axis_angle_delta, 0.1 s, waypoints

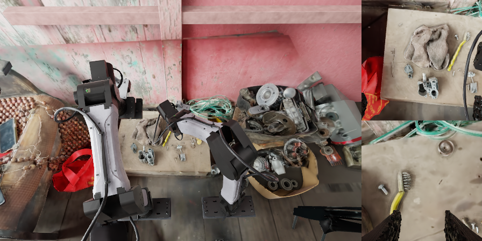R 365 18 99, 54 -12 -83, -27 -96 -4, 42. L 277 214 328, 44 -1 -90, 0 -100 1, 93. Camera -103 36 872, 53 -2 -85, -3 -100 1

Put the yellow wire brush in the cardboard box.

right position: -1.7 3.1 -1.0; rotation: 0.48 0.56 -0.67 8.0; gripper: 3.8
left position: 0.0 0.0 0.0; rotation: -0.65 0.59 -0.48 0.4; gripper: 9.4
